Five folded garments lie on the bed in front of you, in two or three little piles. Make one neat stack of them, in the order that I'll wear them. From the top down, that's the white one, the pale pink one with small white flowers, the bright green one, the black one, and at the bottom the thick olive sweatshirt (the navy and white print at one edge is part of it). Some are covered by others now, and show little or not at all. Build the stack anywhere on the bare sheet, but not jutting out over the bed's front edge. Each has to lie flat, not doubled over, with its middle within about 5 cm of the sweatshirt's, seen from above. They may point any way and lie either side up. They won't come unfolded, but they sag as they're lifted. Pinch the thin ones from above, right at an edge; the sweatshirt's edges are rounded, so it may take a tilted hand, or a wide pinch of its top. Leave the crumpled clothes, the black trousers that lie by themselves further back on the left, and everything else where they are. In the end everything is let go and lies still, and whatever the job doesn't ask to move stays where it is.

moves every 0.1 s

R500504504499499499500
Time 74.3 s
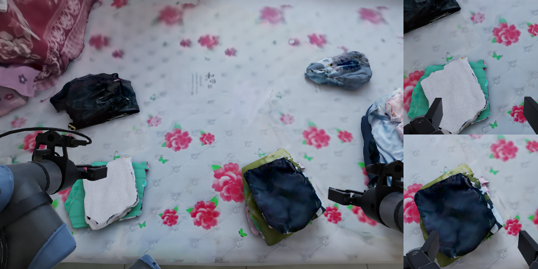C561 R597665297503589545600501492087 L419662313505588547600500490087

R500514513496496498500
R500530527492493495500
R502548539487489494500
R504563547484486493500
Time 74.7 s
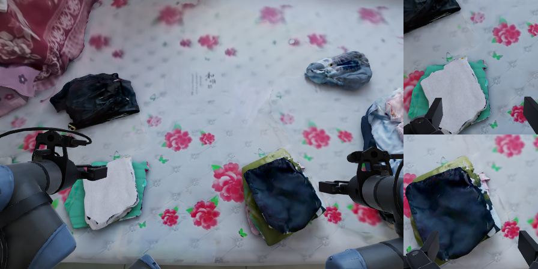C561 R598678307504594535600495502087 L419662313505588547600500490087

R509576548482484495500
R512586545482483496500
R516591538482483498500
R517589530483484500500
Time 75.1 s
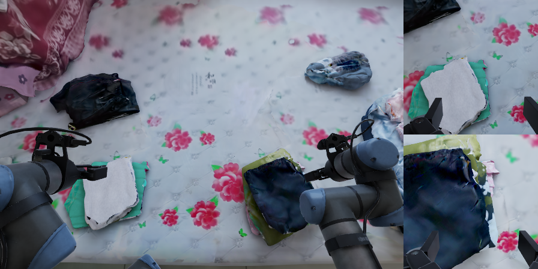C561 R603708322503599513597494524087 L419662313505588547600500490087

R517580521485486501500
R514564514489489502500
R509542507493493501500
R504518503497497501500
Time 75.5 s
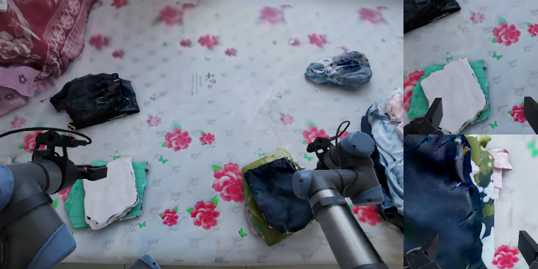C561 R608730326500600500593500537087 L419662313505588547600500490087

R501504502
hold
hold
hold
hold
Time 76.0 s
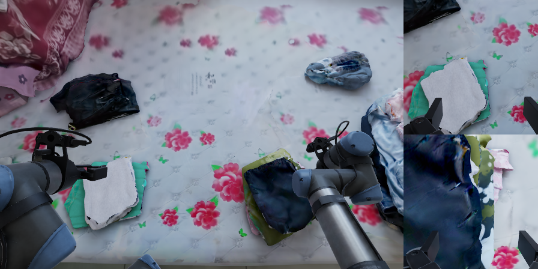C561 R608730326500600500593500537087 L419662313505588547600500490087

R499505500500500500462
R499509500500501500462
R499512499500501500463
R500511499500501500479
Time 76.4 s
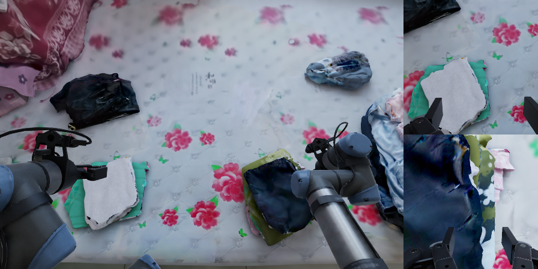C561 R608733327500600500593500536053 L419662313505588547600500490087

R499510498500501500494
R499510499
R499509499
R500506499
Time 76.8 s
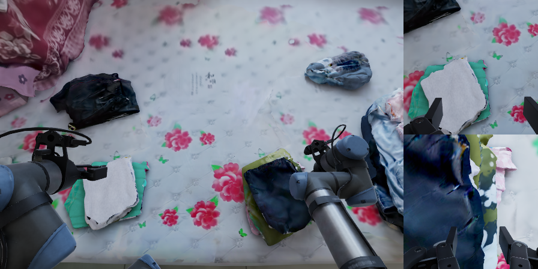C561 R608736326500600500593500535050 L419662313505588547600500490087

R500505499
R500506499
R500507500
R500506499
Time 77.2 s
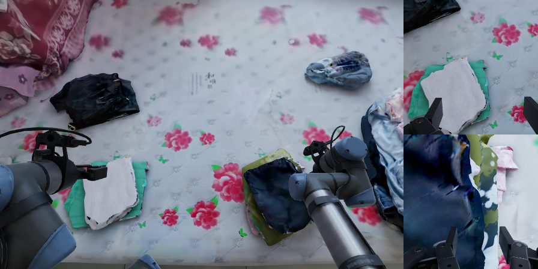C561 R608737326500600500593500535050 L419662313505588547600500490087

R500504499
R500504499
R500504500
R500505499
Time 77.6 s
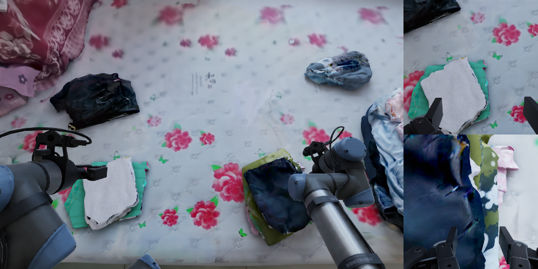C561 R608739326500600500593500535050 L419662313505588547600500490087

R500503499
R500502499500500500460
R500501500500500500460
R500501500500500500460
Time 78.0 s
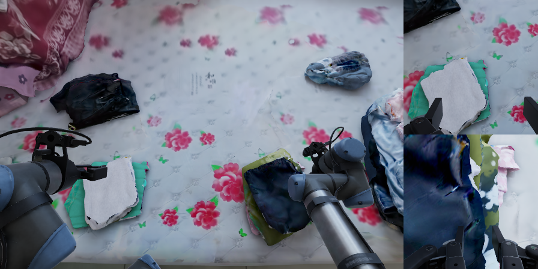C561 R608739326500600500593500535026 L419662313505588547600500490087

R500501499500500500466
R500500499500500500482
R500500499500500500490
R500500500500500500491
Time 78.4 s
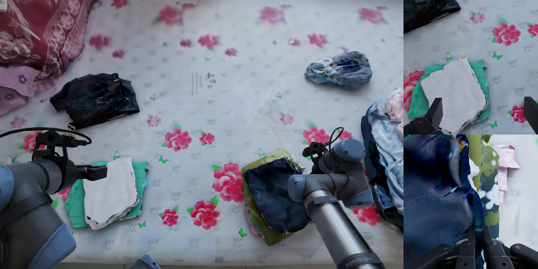C561 R608739326500600500593500535009 L419662313505588547600500490087

R500500500500500500491
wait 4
R500495500
R500490500
R500490500
R499495501
hold
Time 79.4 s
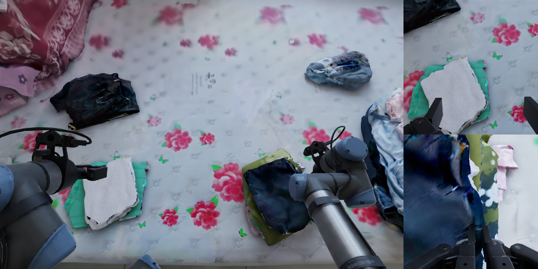C561 R607737326500600500593500535009 L419662313505588547600500490087

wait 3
R502495504
R508485511
R517469520
R526454527
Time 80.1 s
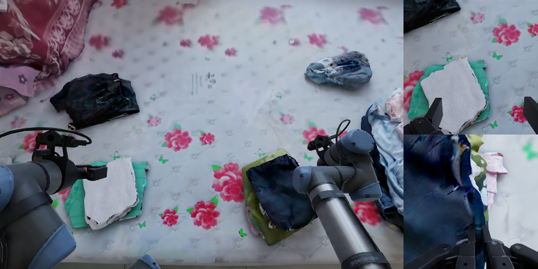C561 R611730330500600500593500535009 L419662313505588547600500490087

R534441530
R540432529
R545425525500499500491
R546422518
